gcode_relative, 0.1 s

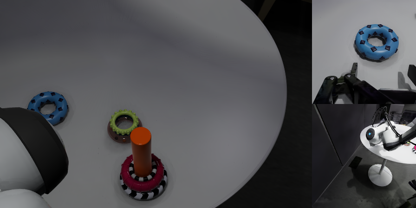R 685 85 27, 30 -75 -59, -93 -37 -1, 88. Camera 11 -14 950, 55 -19 -81, -33 -94 0

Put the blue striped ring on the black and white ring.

G91 G1 X1.3 Y-2.3 Z-1.8 A0.0 B0.0 C0.0 S88.0
